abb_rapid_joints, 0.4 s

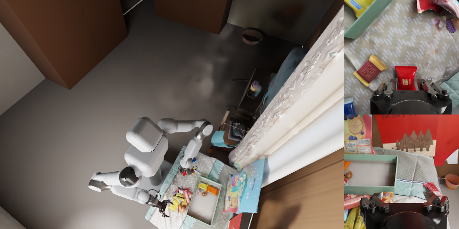R joints -113 72 28 123 11 -14 5, 302 -214 163, 81 10 -57, 13 -99 1, 88. L joints -8 -53 102 -107 -111 25 -42, 234 152 19, 0 -1 -100, -64 -77 0, 41. Camera 367 -347 1858, -25 47 -84, 88 47 0
T_ROB_R: MoveAbsJ [-113.4,72.3,28.1,122.8,11.3,-14.2,4.5], vmax, fine, tool0;
T_ROB_R: g_MoveTo 87.8;
T_ROB_L: MoveAbsJ [-7.7,-53.2,102.2,-107.3,-110.5,24.5,-42.3], vmax, fine, tool0;
T_ROB_L: g_MoveTo 40.9;

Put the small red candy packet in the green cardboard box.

T_ROB_L: MoveAbsJ [-15.8,-48.0,101.7,-116.8,-113.0,29.1,-43.9], vmax, fine, tool0;
T_ROB_L: g_MoveTo 38.5;
